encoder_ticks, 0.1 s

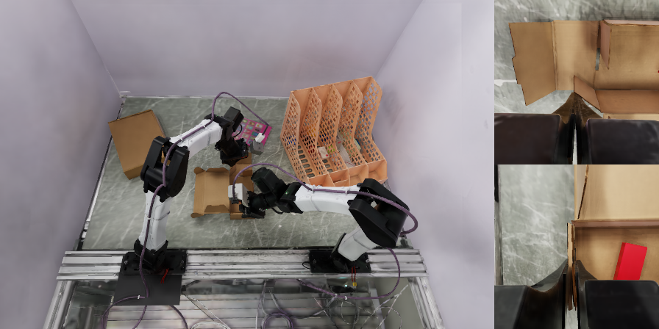R joints 54 90 42 -2 -27 -27, 158 16 44, -2 73 -69, 100 3 -1, 8. L joints -30 122 97 -52 19 56, 363 56 51, 0 -40 -92, -100 -3 1, 0. Camera -186 43 943, 52 -4 -85, -1 -100 4
2658,3071,2522,2027,1741,1737,8,1704,3440,3148,1455,2269,2682,0

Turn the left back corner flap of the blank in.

2658,3071,2522,2027,1741,1737,0,1701,3438,3145,1451,2270,2681,0
